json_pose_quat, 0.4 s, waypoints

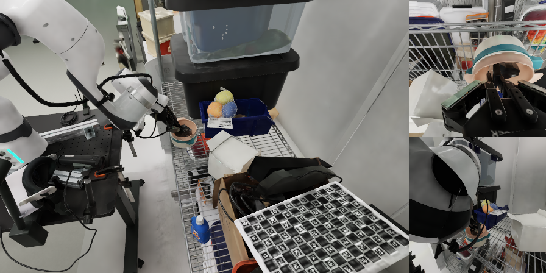R 603 49 87, 56 1 -83, -6 100 -3, 15. Camera 613 -675 776, 9 69 -72, 99 -13 0
{"arm": {"position": [0.603, 0.049, 0.087], "rotation": [0.290, -0.032, 0.956, -0.006], "gripper": 0.015}}

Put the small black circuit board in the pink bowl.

{"arm": {"position": [0.611, 0.052, 0.079], "rotation": [0.291, -0.026, 0.956, 0.002], "gripper": 0.032}}
